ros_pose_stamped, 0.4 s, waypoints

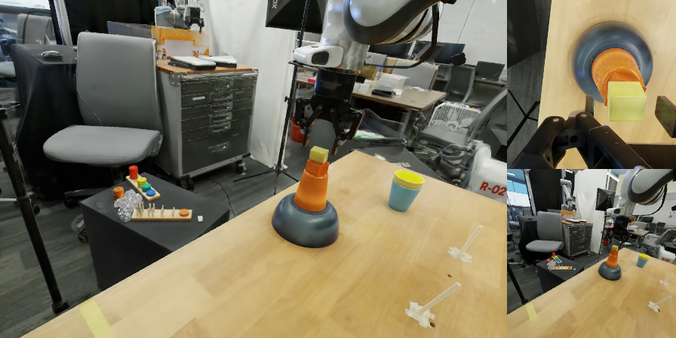R 728 -83 211, 1 -1 -100, -96 -28 -1, 64. Camera 421 425 435, 63 -63 -46, -67 -74 10
pose: {position: {x: 0.7282, y: -0.0835, z: 0.2106}, orientation: {x: -0.798, y: 0.602, z: -0.008, w: 0.002}}
gripper: {position: 0.0635}

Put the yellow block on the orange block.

pose: {position: {x: 0.7251, y: -0.0820, z: 0.2735}, orientation: {x: -0.799, y: 0.602, z: 0.000, w: -0.002}}
gripper: {position: 0.0636}
